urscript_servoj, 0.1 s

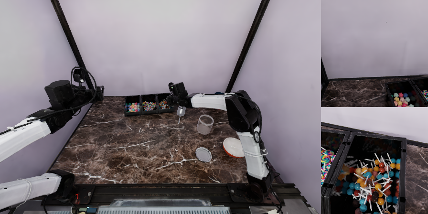R joints 40 125 97 -5 15 11, 520 -67 134, 80 27 -54, 31 -95 -2, 12. L joints -15 56 46 4 -12 -3, 364 337 323, 99 -7 -11, -6 -100 3, 94. Camera -173 2 651, 76 0 -64, 0 -100 0
servoj([0.7004, 2.1860, 1.6889, -0.0822, 0.2622, 0.1875]) # right
rq_move(222) # right
servoj([-0.2597, 0.9859, 0.8103, 0.0673, -0.2039, -0.0533]) # left
rq_move(0) # left

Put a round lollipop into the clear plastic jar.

servoj([0.7238, 2.3474, 1.9351, -0.1909, 0.2958, 0.1567]) # right
rq_move(223) # right
